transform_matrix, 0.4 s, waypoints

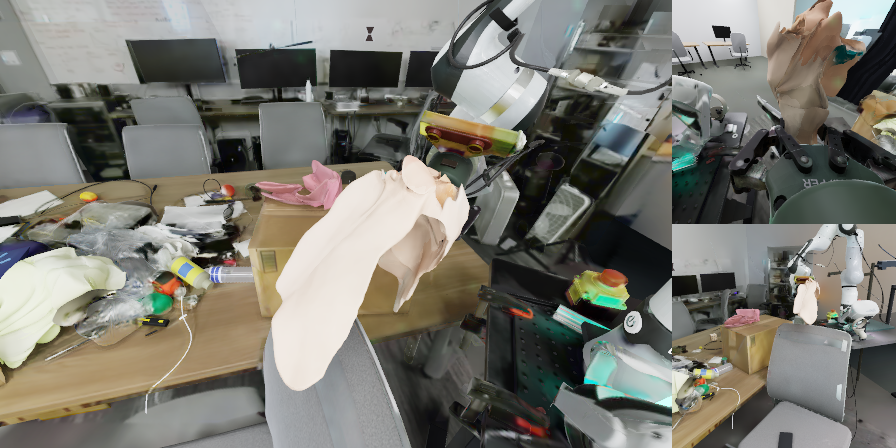R 378 92 500, 7 92 -39, 100 -4 7, 53. Camera 336 431 764, 37 -72 -59, -88 -47 3
matrix: -0.048 0.997 0.067 0.378 0.393 -0.043 0.918 0.092 0.918 0.071 -0.390 0.500; gripper: 0.053

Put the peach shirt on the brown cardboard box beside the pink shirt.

matrix: -0.467 0.863 0.194 0.421 0.496 0.074 0.865 -0.061 0.732 0.500 -0.462 0.484; gripper: 0.013
